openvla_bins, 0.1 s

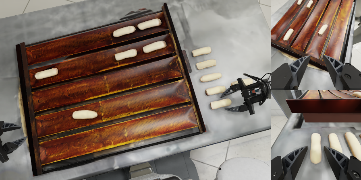R 381 52 936, -70 34 63, -24 -94 24, 49. L -397 150 769, 43 -10 90, 59 78 -20, 49. Camera 940, 0 -24 -97

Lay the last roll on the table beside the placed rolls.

128 125 118 129 128 128 141 128 128 128 128 128 128 142
